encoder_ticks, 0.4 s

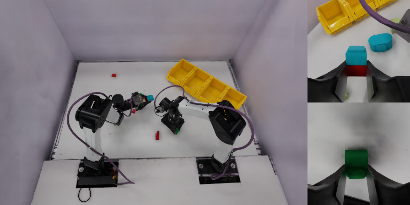R joints 43 104 64 -48 -1 -2, 203 -108 18, 1 3 -100, 71 -70 -1, 31. L joints -20 116 37 77 48 18, 371 50 85, 38 -92 -3, -89 -36 -29, 31. Camera -159 38 931, 51 -2 -86, -2 -100 1
2540,3232,2777,1501,2037,2028,31,1820,3368,2467,2928,2595,2252,31

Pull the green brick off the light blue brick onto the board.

2538,3233,2770,1501,2041,2027,48,1820,3368,2467,2928,2595,2252,0
